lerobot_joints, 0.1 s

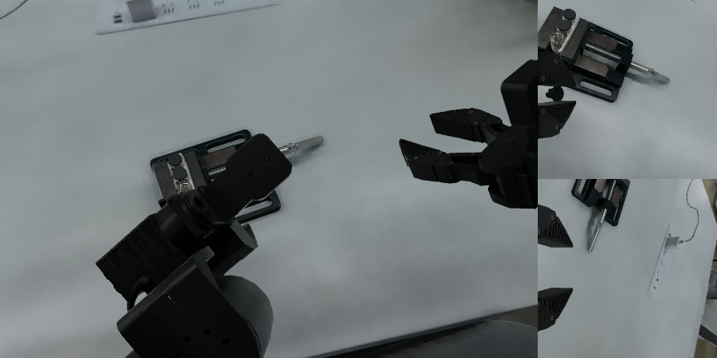R joints -2 -21 -7 -136 3 77 42, 502 -247 135, 69 35 -63, 47 -88 2, 49. L joints -35 11 -57 -107 -77 89 -94, 462 -1 82, 42 -21 -88, -84 -47 -28, 18. Camera 155 24 780, 46 -10 -88, -22 -98 0
{"right_j1.pos": -1.7, "right_j2.pos": -21.2, "right_j3.pos": -6.5, "right_j4.pos": -136.4, "right_j5.pos": 3.5, "right_j6.pos": 76.6, "right_j7.pos": 42.4, "right_grip.pos": 46, "left_j1.pos": -35.4, "left_j2.pos": 11.3, "left_j3.pos": -56.7, "left_j4.pos": -107.2, "left_j5.pos": -76.6, "left_j6.pos": 89.1, "left_j7.pos": -94.1, "left_grip.pos": 16}

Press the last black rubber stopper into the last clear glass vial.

{"right_j1.pos": -4.3, "right_j2.pos": -21.6, "right_j3.pos": -2.1, "right_j4.pos": -135.1, "right_j5.pos": 3.5, "right_j6.pos": 77.5, "right_j7.pos": 41.9, "right_grip.pos": 32, "left_j1.pos": -28.2, "left_j2.pos": 9.2, "left_j3.pos": -49.7, "left_j4.pos": -111.8, "left_j5.pos": -75.1, "left_j6.pos": 85.8, "left_j7.pos": -85.5, "left_grip.pos": 10}
